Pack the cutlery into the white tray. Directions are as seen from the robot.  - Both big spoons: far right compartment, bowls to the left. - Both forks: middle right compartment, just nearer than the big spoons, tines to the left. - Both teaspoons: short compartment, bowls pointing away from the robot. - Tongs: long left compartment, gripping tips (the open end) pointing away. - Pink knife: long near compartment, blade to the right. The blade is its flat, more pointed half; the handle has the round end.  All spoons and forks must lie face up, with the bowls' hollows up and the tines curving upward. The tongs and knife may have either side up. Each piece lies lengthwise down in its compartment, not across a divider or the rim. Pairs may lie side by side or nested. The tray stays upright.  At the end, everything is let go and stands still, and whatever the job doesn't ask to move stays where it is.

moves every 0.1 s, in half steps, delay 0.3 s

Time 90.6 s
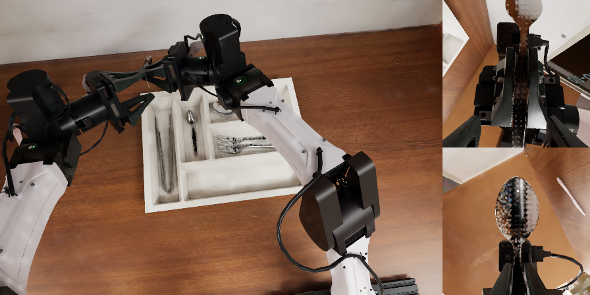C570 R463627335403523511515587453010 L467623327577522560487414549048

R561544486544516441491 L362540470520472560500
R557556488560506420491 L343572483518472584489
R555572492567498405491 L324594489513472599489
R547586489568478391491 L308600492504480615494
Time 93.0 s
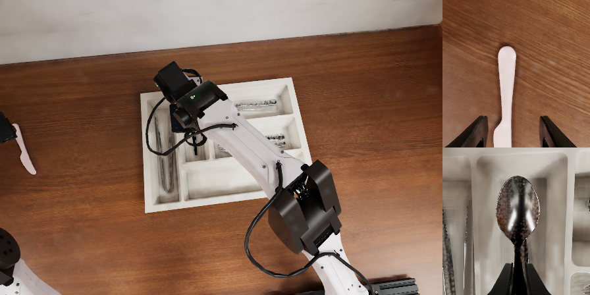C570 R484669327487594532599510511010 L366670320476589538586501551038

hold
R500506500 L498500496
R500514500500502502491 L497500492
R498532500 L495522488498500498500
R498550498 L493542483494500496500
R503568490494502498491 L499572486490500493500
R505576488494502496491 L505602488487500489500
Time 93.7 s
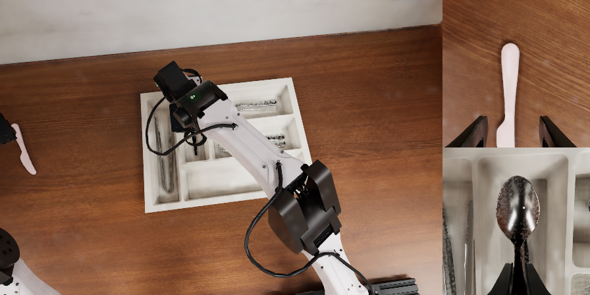C570 R483669328486593533599511511010 L365671320476590537586502551038

R505568488494502498491 L509600491489500489500
R505556488494502498491 L509586491491500491500
R503536488 L509554493494500494500
R503524490 L509538493496500496500
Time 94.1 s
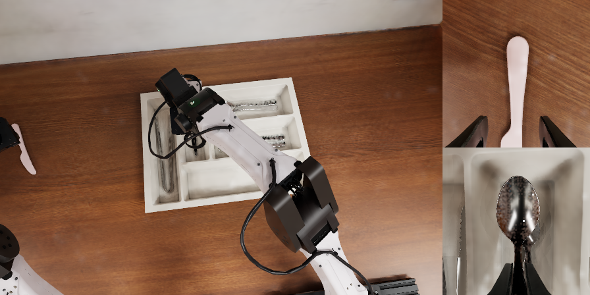C570 R482676329485593533599511511010 L363680319478592534586502551038

R503520490 L507526492
R503520490 L509520493
R503520490 L509520491
R503516490 L509520493
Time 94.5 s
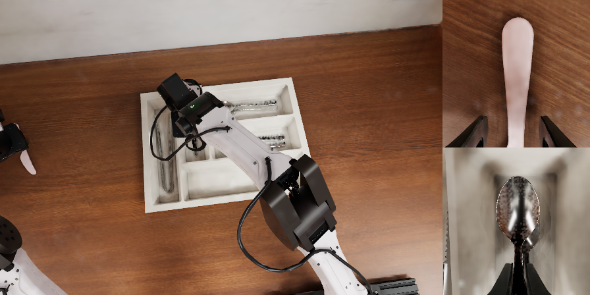C570 R482680328486593533599511511010 L364687318480593531586501551038

R500508494 L509520491
R498502496 L509520491
L509516493
L504508496
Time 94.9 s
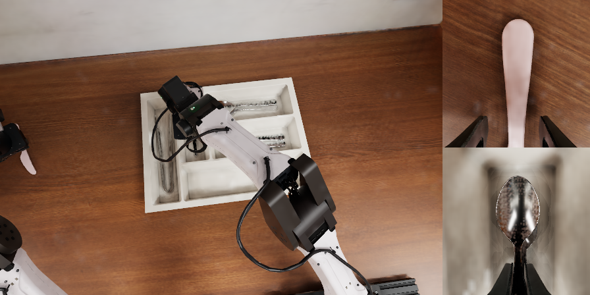C570 R483682328487594532599510511010 L363687318480593531586501551038

L504508496
L504508496
L504508496
L504508496
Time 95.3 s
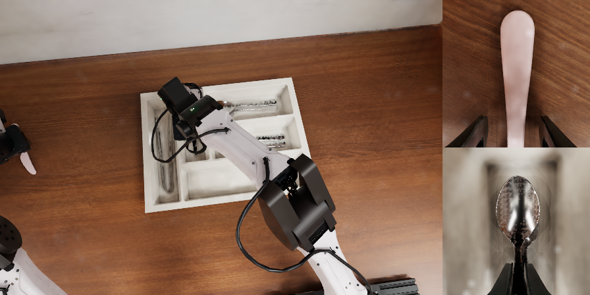C570 R483682327487594531599510510010 L364689318480593531586501551038

L504508496
L504508494
L504508496
L504508494
L504508494
R500498500500500500514 L502504498498500498462
R500498500500500500508 L500500500498500498462
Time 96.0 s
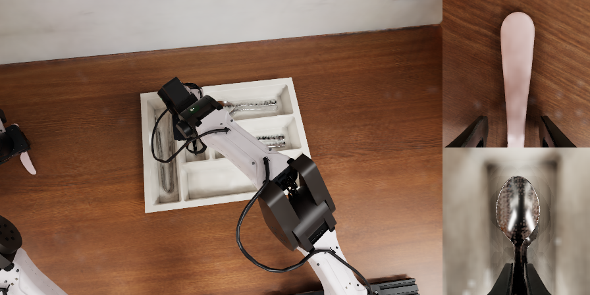C570 R483682327487594531599510510010 L364689318480593531586501551038

R500500500500500500505 L504500504498502496486
L504498504498502496487
R496480506504500502500 L499478512502502500487
R491460513508500505500 L495460518506502502487
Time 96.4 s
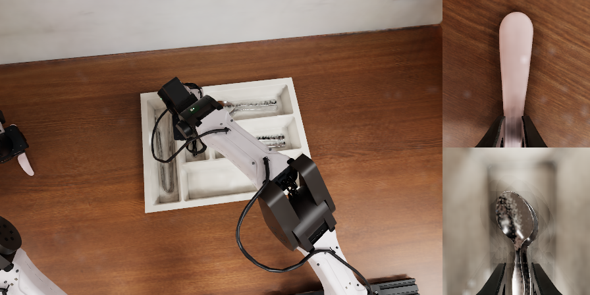C570 R483682327487594531599510510019 L363689318479593531586502552013

R493430510505502512500 L505420514510500501490
R495400508503504518500 L515382513514496499490
R488354505496508552500 L547348513537488493490
R477308512496514584500 L575316521561478488490
